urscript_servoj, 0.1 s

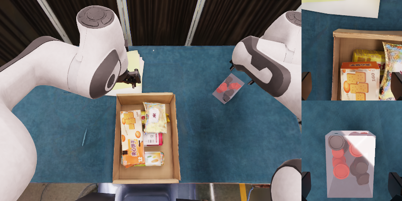R joints -14 26 3 -103 -2 129 -15, 635 -375 164, -1 0 -100, -64 -76 1, 85. L joints -10 -3 -5 -126 0 123 -69, 502 115 271, -1 0 -100, 16 -99 -1, 85. Camera 248 -4 876, 33 1 -94, 7 -100 1
servoj([-0.2391, 0.4502, 0.0485, -1.8041, -0.0298, 2.2459, -0.2601]) # right
rq_move(0) # right
servoj([-0.1676, -0.0490, -0.0938, -2.2007, -0.0064, 2.1462, -1.2017]) # left
rq_move(1) # left

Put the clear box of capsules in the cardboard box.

servoj([-0.2328, 0.4640, 0.0471, -1.8554, -0.0322, 2.3166, -0.2514]) # right
rq_move(1) # right
